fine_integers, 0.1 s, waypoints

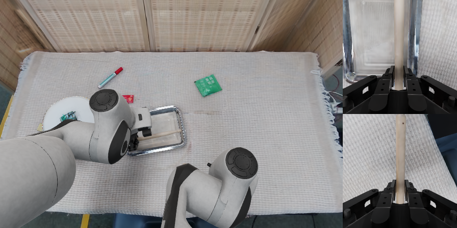R 307 -151 79, 0 0 -100, -91 42 0, 15. L 437 144 86, 1 -6 -100, -97 -25 1, 15. Camera 210 -13 871, 39 3 -92, 6 -100 -1
30694,-15069,7888,-16901,26408,17,1481,43725,14353,8632,24481,-19000,699,1510

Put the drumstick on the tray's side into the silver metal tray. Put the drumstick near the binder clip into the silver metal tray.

30662,-15069,7865,-16881,26475,-24,6,44747,13073,7592,24261,-19170,766,43
